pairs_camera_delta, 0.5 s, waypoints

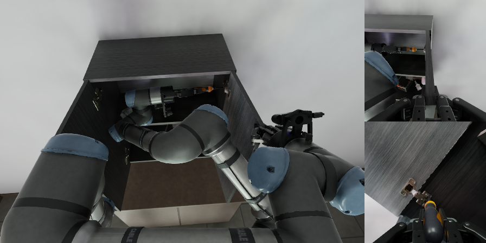R 75 -138 874, 99 -12 3, -5 -22 97, 31. L 241 17 604, -12 -32 94, 99 -14 8, 17. Camera 1156, -3 -63 -78

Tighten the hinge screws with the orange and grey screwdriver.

R: position x=+1 y=+1 z=+1 rotation rx=+42.9 ry=-5.2 rz=+1.5 grip=-18 | L: position x=+0 y=+0 z=+0 rotation rx=+0.1 ry=-0.1 rz=+0.0 grip=-12
